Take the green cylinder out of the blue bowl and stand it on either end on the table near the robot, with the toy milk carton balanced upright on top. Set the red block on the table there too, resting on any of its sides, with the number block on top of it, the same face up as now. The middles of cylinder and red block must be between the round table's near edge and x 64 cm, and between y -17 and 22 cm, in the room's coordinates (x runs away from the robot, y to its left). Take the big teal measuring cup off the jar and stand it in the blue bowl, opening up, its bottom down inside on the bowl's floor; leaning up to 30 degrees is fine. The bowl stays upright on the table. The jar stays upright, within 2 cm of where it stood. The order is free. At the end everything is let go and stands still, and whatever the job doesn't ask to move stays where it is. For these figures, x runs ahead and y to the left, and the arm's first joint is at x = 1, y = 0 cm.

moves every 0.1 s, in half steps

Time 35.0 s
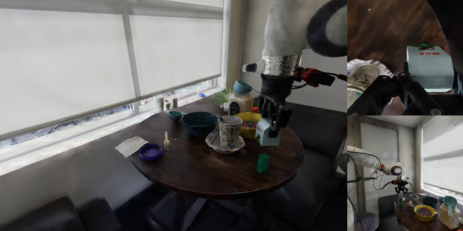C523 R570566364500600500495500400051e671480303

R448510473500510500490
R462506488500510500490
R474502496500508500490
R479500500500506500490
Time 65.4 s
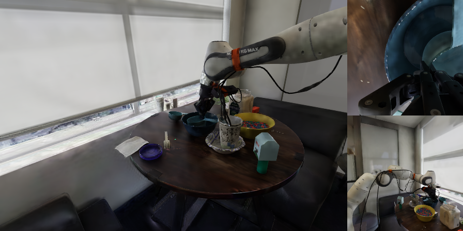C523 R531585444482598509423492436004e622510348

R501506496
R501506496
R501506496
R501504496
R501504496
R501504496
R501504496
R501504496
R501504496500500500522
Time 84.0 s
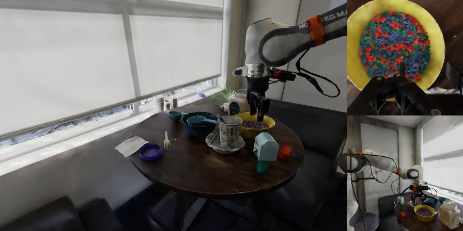C523 R582574412510599502497502400061e653484323

R446498626504586482500
R446500626504586482500
R445502625504588482500
R446508621506584483500
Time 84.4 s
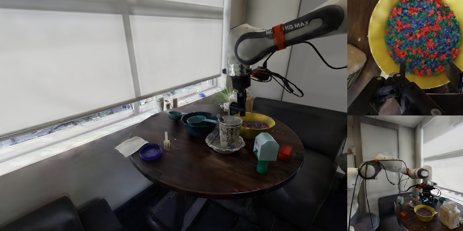C523 R575575427515599498461504408061e644492339

R447512617506580483500
R458514598506566483500
R466514579505554485500
R478512556504538487500
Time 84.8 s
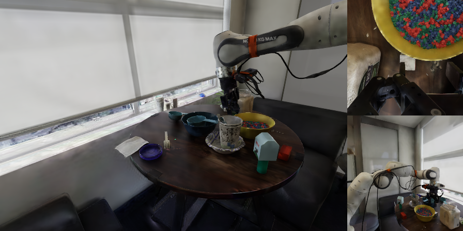C523 R568579441519598493432507427061e632508354

R487508540506528489500
R496498524505518491500
R504490514505512491500
R510484508502510492500
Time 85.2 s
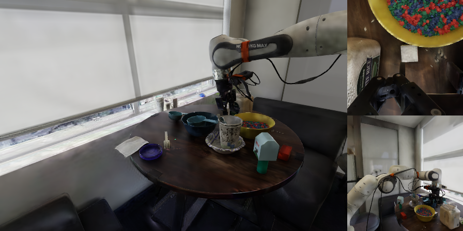C523 R565581445519598492428508431061e629515358

R513484506502510492500
R513486504502508492500
R514490502502508492500
R510492503502506492500
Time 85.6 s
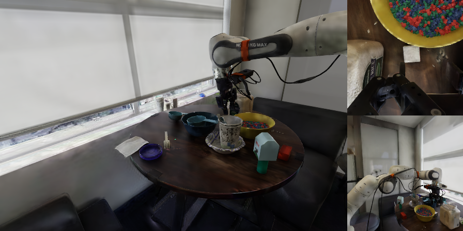C523 R567580445520598492427510433061e628516359

R506496502502504494500
hold
hold
hold
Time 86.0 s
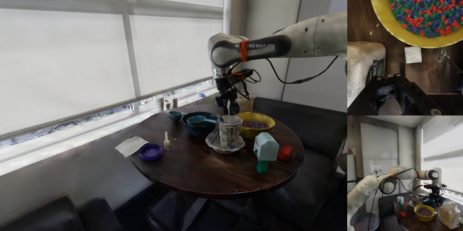C523 R567579445522597492426512434061e627517359

hold
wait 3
R505522497498496499500
R511544497494492498500
R516566497494492498500
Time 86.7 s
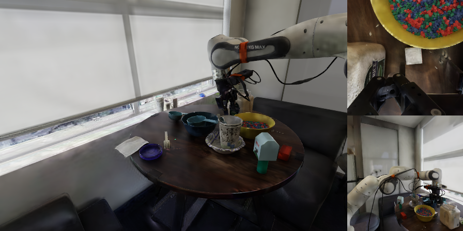C523 R567581445523597492426512434061e627517359

R517580499496492501500
R516576501499492502500
R516564501501494504500
R515544501501494504500
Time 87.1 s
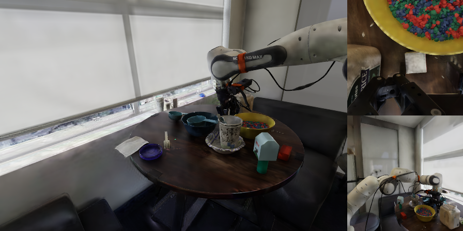C523 R569593445525596490427512433061e628518360

R513530498501494504500
R509514497501494504500
R508506496503494505500
R507500498503494505500
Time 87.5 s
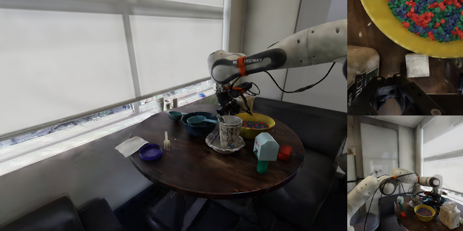C523 R569595445525596490427511433061e628518360

R508498496503494505500
R508498496501494504500
R508498496501494504500
R511502493
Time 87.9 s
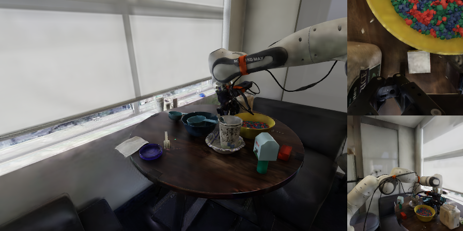C523 R569594447523597492428511432061e629516360

R510508489
R507516484
R502520486
R497516489
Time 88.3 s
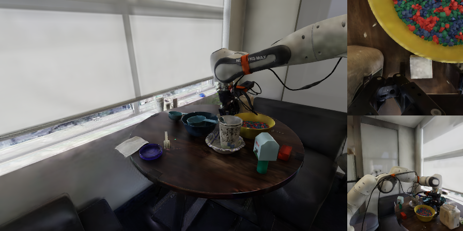C523 R571594446523597492429511431061e630514359

R496510494
R496502501
R497498503
R497496503
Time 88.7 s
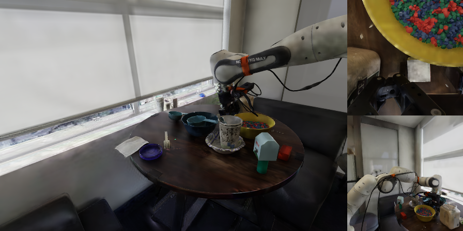C523 R571596444523597491429511430061e630514359

R497496503
R495498503
R495498503
R495498503
R495498503
hold
